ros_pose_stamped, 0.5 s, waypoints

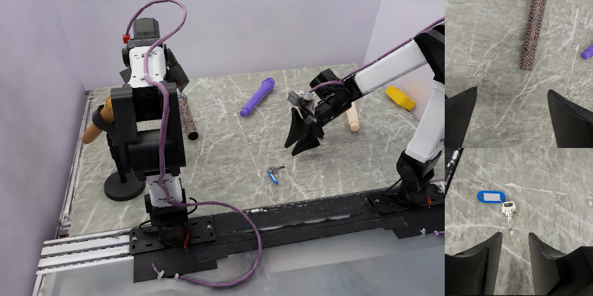R 199 -49 61, -21 87 -44, 98 21 -4, 34. L 312 289 202, 73 -2 -69, 26 -92 30, 87. Camera -489 273 687, 75 -13 -65, -18 -98 -1
right_pose: {position: {x: 0.1989, y: -0.0492, z: 0.0608}, orientation: {x: -0.543, y: -0.653, z: -0.318, w: 0.421}}
right_gripper: {position: 0.0342}
left_pose: {position: {x: 0.3115, y: 0.2889, z: 0.2018}, orientation: {x: 0.900, y: 0.180, z: 0.387, w: 0.087}}
left_gripper: {position: 0.0874}

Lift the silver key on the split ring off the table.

right_pose: {position: {x: 0.1926, y: -0.0399, z: 0.0473}, orientation: {x: -0.511, y: -0.674, z: -0.312, w: 0.432}}
right_gripper: {position: 0.0334}
